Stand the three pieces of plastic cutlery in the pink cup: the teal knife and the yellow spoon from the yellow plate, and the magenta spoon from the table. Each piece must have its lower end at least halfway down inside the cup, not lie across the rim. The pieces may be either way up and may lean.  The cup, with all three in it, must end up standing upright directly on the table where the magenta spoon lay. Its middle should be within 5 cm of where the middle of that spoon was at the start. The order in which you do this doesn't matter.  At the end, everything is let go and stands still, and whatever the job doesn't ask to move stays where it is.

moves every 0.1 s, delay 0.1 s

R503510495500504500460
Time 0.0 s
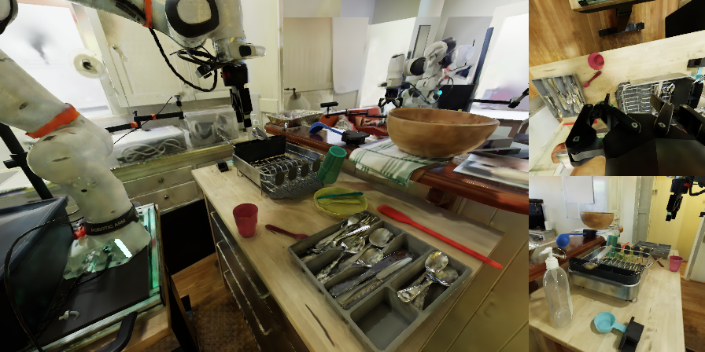C526 R482531404508600502467500595085e364452363

R507520490500508501460
R511532483500512501460
R516540478500515501466
R517543476499517501475
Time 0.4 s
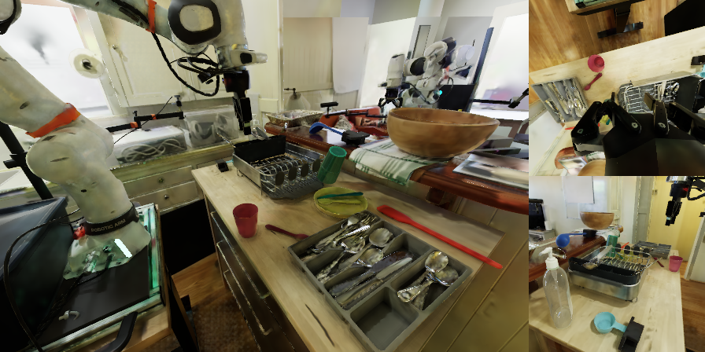C526 R483537402507600502473500596059e366451363

R514533481499514500485
R514532482499514500494
R515533481499515500500
R516537477499516500500
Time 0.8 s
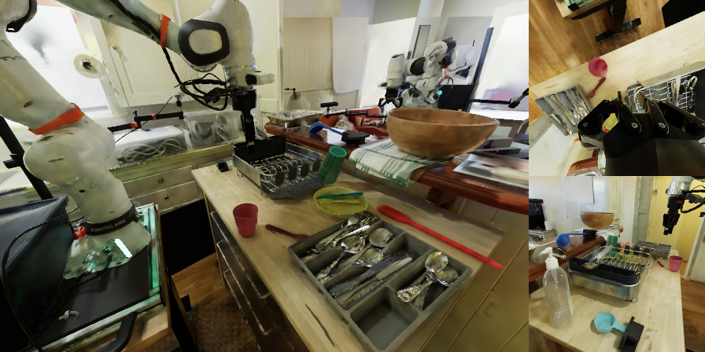C526 R487548396505600501487500599039e371450366

R514530480499513500500
R514532480499513500500
R515534479499515500500
R516538477499516500500
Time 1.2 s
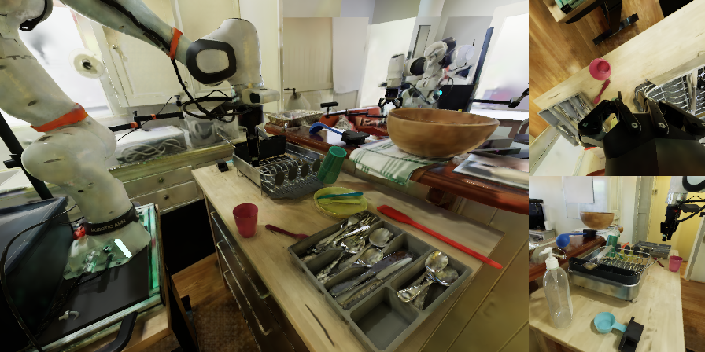C526 R490557392504600501499499600039e377450367

R513531481499513500500
R514532480499514500500
R515534480499515500500
R516538478499517500500
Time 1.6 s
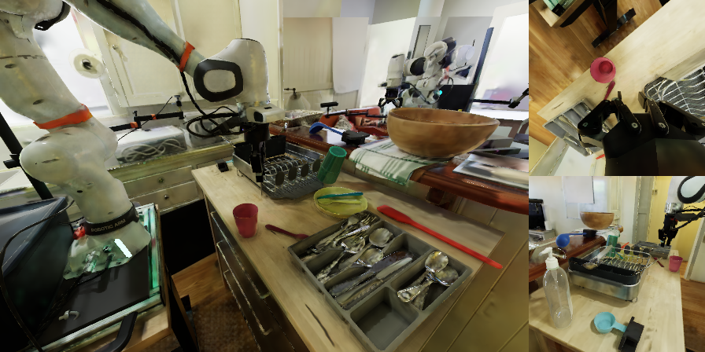C526 R493568386503600500514500599039e385450369

R514531482499513500500
R514533481500513500500
R515534481500515500500
R517536480501516500500
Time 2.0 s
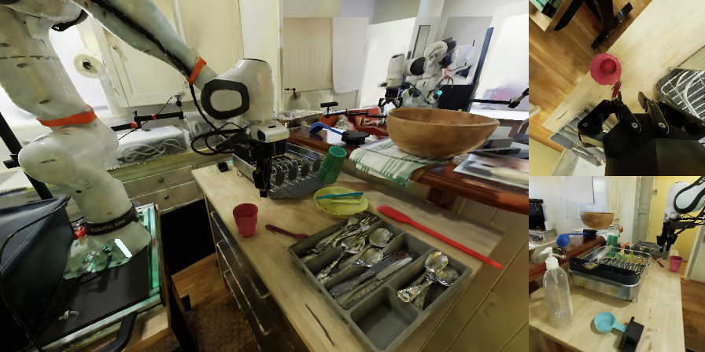C526 R496577381502600499525501597039e392451371

R515530483501514501500
R515527485501513501500
R516523488501512500500
R516520490501511500500
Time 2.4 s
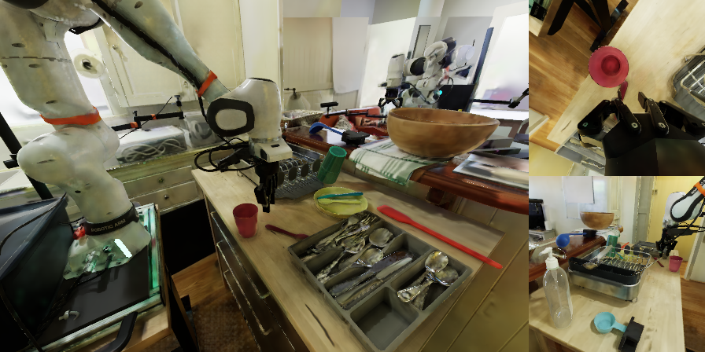C526 R498588375500600499538501593039e402453372

R514517491501509500500
R513514492501508500500
R512511492501507499500
R511509493501507499500
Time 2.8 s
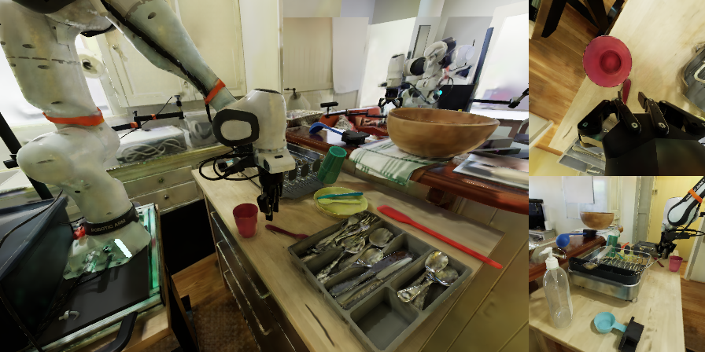C526 R501593373499600499544501590039e407455373

R510508494501506499500
R509508494501506499500
R509508494501506499500
R508506495501505499500
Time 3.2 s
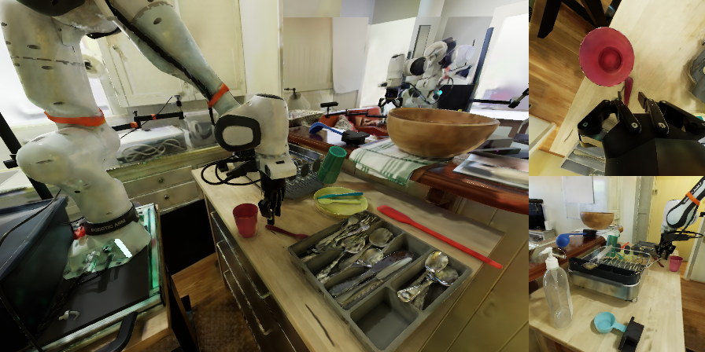C526 R502596371500600499548501588039e410456373

R508503496500504499500
R507501498500503499500
R507500498500503499500
R506499498
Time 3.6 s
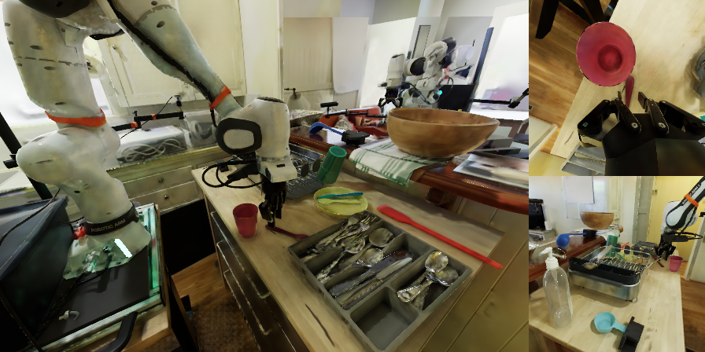C526 R502597371499600499549501587039e411457373

R506499498
R505499498
R503500499
hold
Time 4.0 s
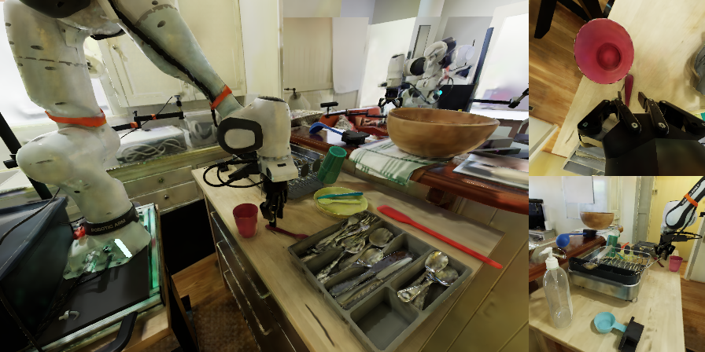C526 R503597370500600499551501586039e412457373

hold
hold
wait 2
R499505501500501499500
R498510503499501498500
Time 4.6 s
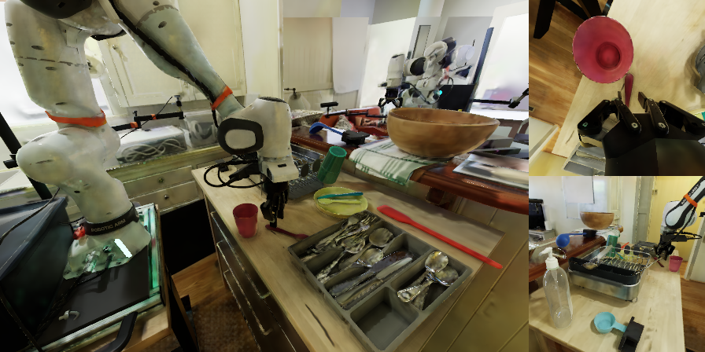C526 R504597370500600499551501586039e412457373

R496515504499501497500
R494517505498501498500
R493516506498501498500
R493514506
